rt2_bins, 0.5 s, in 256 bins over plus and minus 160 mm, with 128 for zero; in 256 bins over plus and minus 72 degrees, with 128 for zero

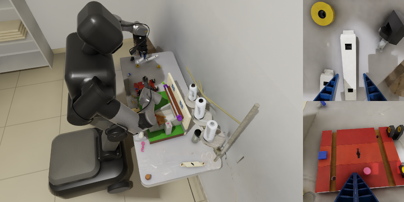R 268 186 24, 1 73 -69, 100 0 1, 0. L 328 572 32, 1 0 -100, -52 86 0, 38. Camera 115 -677 1085, 14 58 -80, 97 -23 0

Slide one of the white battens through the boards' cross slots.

0 128 128 128 128 128 128 255 128 128 120 128 128 128 174
